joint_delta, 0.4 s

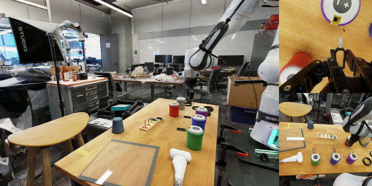R joints -35 -4 16 -152 2 148 -43, 395 -138 145, -1 -1 -100, -38 93 0, 19. Camera 251 832 426, 46 -86 -23, -88 -48 -1

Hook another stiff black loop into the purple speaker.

R481480490479523509593481
